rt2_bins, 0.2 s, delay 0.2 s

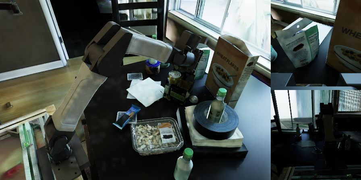R 624 42 159, 83 27 -50, 31 -95 -1, 23. Camera 56 -397 634, 39 64 -66, 84 -54 -2

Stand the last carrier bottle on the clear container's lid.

0 130 128 157 129 125 129 253
